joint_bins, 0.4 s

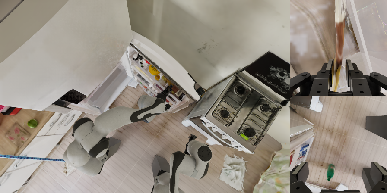R joints 1 -41 1 -153 1 114 46, 337 -293 315, 3 1 -100, -100 0 -3, 85. L joints -7 25 -23 -107 145 154 -77, 677 -55 261, 90 -27 -34, -21 43 -88, 18. Camera 339 8 1475, 17 7 -98, 36 -93 0

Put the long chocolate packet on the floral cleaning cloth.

128 128 128 128 128 128 128 255 123 130 135 135 92 141 153 53
